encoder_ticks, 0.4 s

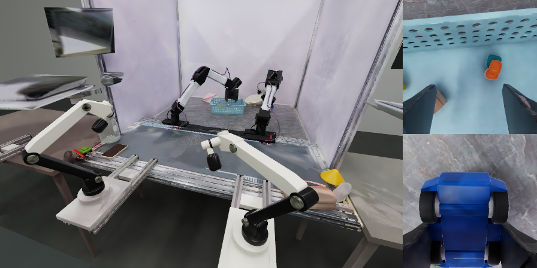R joints -10 139 124 -72 -19 -77, 473 -362 40, 10 32 -94, 93 -38 -3, 58. L joints -46 132 106 -24 -39 -36, 455 -41 74, 80 7 -59, 8 -100 -1, 62. Camera -1119 -234 550, 85 25 -46, 29 -96 0
1932,3625,3457,1227,1832,1177,58,1520,3551,3256,1779,1599,1641,62

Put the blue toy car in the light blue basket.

1987,3551,3417,1239,1858,1337,18,1571,3382,3112,1653,1655,1535,72
